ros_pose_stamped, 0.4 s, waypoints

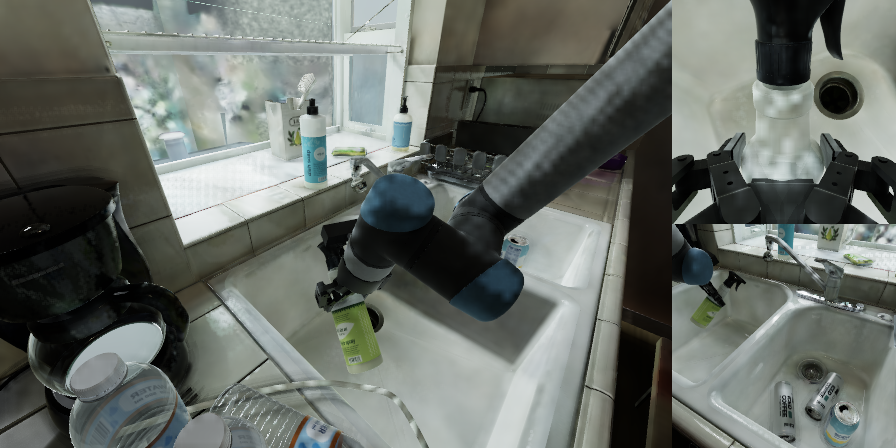R 594 212 -30, 38 -10 -92, -37 -93 -5, 64. Camera 341 493 370, 60 -61 -51, -72 -70 -1
pose: {position: {x: 0.5943, y: 0.2122, z: -0.0300}, orientation: {x: 0.961, y: -0.187, z: 0.202, w: 0.015}}
gripper: {position: 0.0644}

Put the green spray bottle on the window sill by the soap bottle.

pose: {position: {x: 0.6666, y: 0.2244, z: 0.0845}, orientation: {x: 0.910, y: -0.158, z: 0.381, w: 0.035}}
gripper: {position: 0.0248}
